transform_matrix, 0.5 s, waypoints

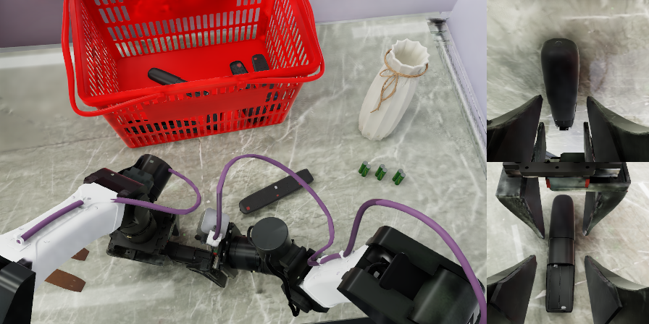R 238 90 42, 22 94 -27, 97 -23 -1, 54. L 252 144 27, 0 0 -100, 97 -24 0, 54. Camera 14 0 870, 44 0 -90, -1 -100 0
right matrix: 0.069 0.973 0.222 0.238 0.262 -0.232 0.937 0.090 0.963 -0.006 -0.271 0.042; gripper: 0.054
left matrix: 0.235 0.972 0.001 0.252 0.972 -0.235 -0.001 0.144 -0.001 0.001 -1.000 0.027; gripper: 0.054

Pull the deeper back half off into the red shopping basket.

right matrix: 0.058 0.971 0.234 0.242 0.255 -0.241 0.936 0.104 0.965 0.006 -0.262 0.030
left matrix: 0.242 0.970 0.000 0.251 0.970 -0.242 -0.003 0.144 -0.003 0.001 -1.000 0.022
